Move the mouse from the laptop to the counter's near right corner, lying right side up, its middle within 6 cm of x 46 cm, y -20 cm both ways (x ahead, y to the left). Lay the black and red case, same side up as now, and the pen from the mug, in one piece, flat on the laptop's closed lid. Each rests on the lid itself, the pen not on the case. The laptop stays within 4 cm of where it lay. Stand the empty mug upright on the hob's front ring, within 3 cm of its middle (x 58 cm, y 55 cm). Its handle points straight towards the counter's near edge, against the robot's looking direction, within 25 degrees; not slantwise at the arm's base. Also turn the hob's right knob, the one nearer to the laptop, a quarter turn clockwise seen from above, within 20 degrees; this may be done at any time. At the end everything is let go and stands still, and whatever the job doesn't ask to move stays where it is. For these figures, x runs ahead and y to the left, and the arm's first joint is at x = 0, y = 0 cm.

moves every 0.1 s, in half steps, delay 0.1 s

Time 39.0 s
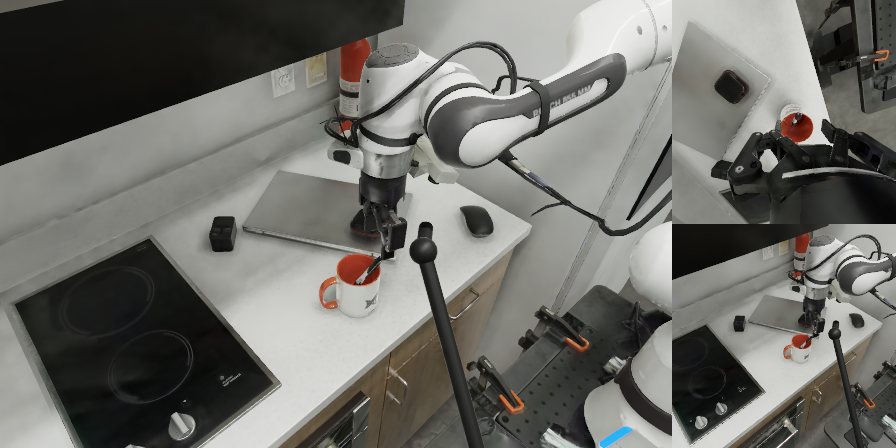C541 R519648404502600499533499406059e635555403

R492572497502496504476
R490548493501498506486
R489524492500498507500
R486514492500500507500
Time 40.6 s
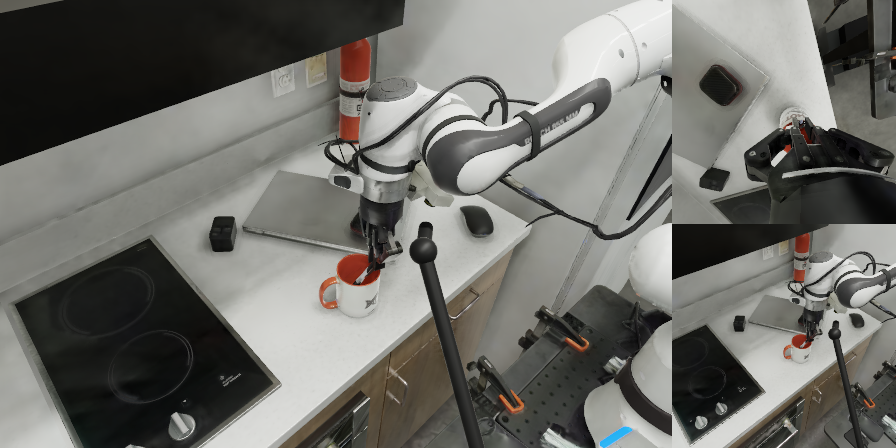C541 R518657404500600500535500406013e634558405

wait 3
R503478502501500496490
R506460502503500492490
R508444499503512490490
R512436497503522490490
R516448492502536491490
R519462492503544492490
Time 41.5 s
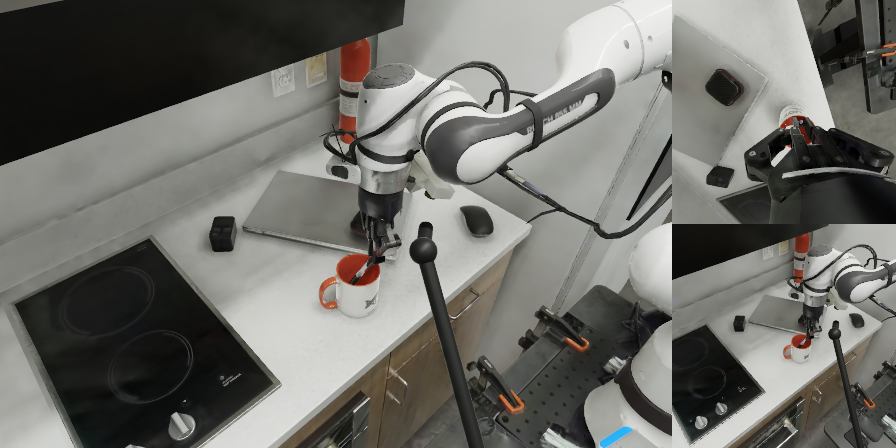C541 R518651403501600499527499404013e634557404

R524474488502550494490
R527480485501552496490
R532484481502552501490
R533486480502550507490
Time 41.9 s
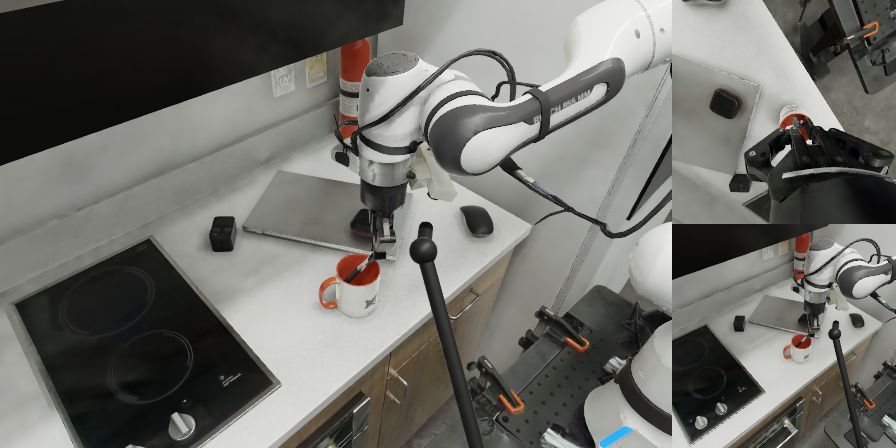C541 R519647401501600499502498400013e637554402

R542488482504538521490
R551490483507528530490
R557492488510516540490
R558492486509508544490
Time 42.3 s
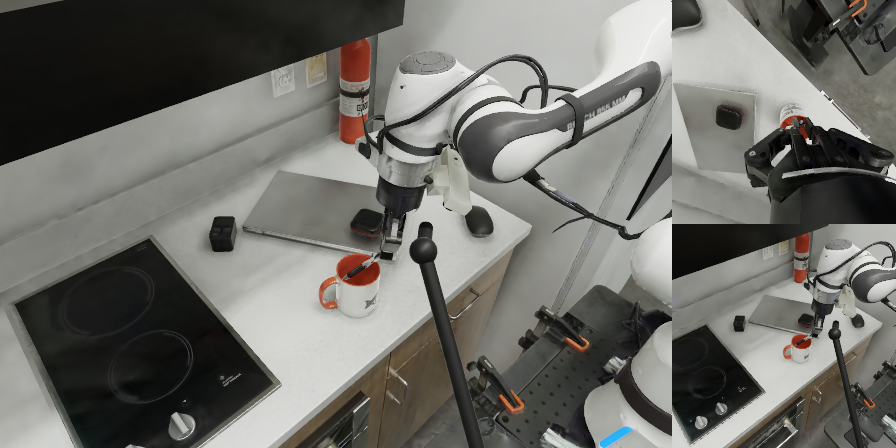C541 R524646399487599502485500401013e649554397

R542492484503502535490
R532476481503500540490
R522460484504500544490
R518454486506498542490
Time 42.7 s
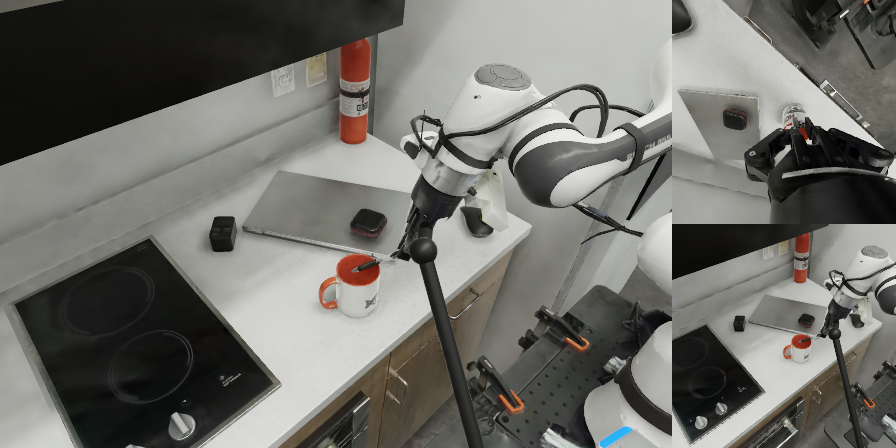C541 R529644398468595505483500401013e666559388

R520454487505498536490
R513466490503498525490
R506478492503496515490
R501486496504496508490
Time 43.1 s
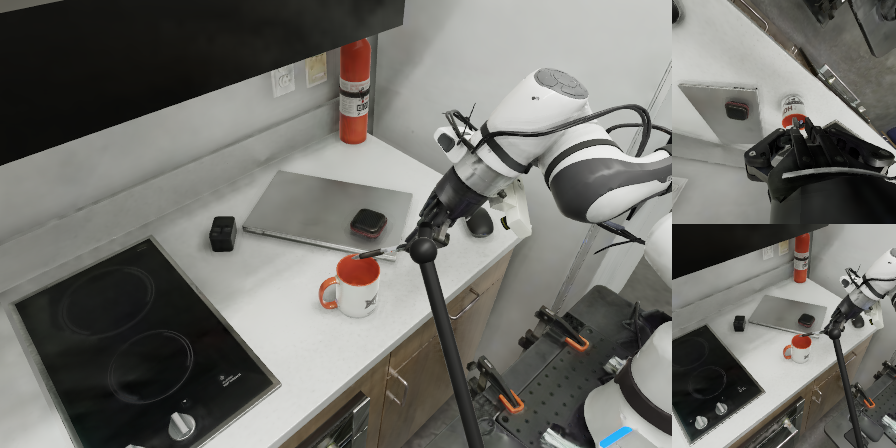C541 R532640397455589507481498402013e677565381

R498492499503494502490
R499494502504496501490
R500496503
R500496503
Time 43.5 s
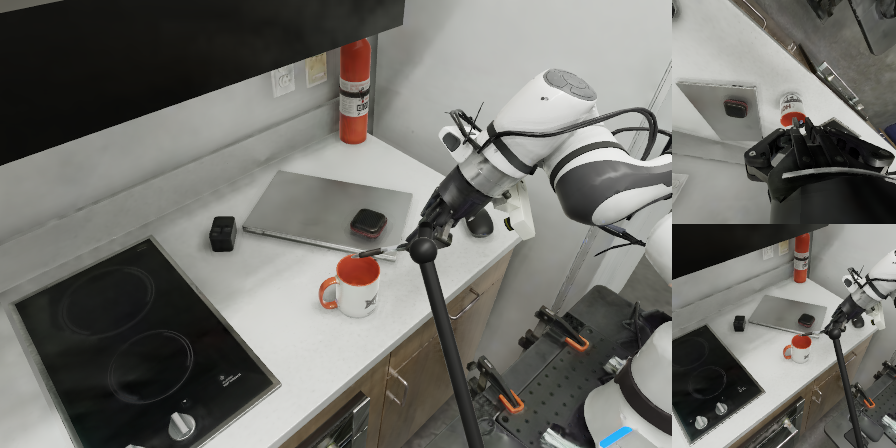C541 R532639397453588507482499402013e679567381

hold
hold
hold
hold
